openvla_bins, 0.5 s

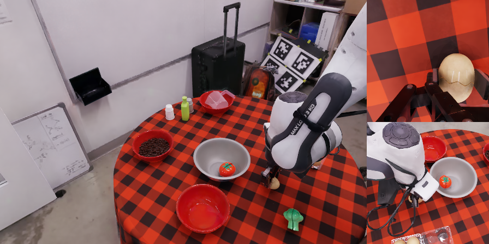R 296 200 838, 5 78 62, -72 46 -52, 45. Camera 718, -5 -78 -62

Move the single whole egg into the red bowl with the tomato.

121 103 97 128 128 128 16
